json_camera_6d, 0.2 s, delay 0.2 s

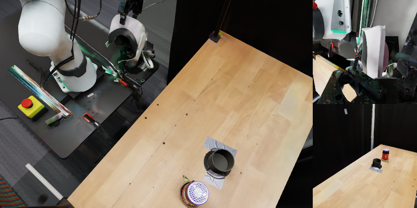R -125 -350 876, -28 80 53, 41 -40 82, 88. Camera 785, 0 -45 -90
{"arm": {"position": [-0.125, -0.350, 0.876], "rotation": [-0.868, -0.446, 0.219, 0.412, -0.398, 0.820], "gripper": 0.088}}

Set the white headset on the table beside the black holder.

{"arm": {"position": [-0.124, -0.346, 0.877], "rotation": [-0.874, -0.437, 0.213, 0.406, -0.414, 0.815], "gripper": 0.043}}
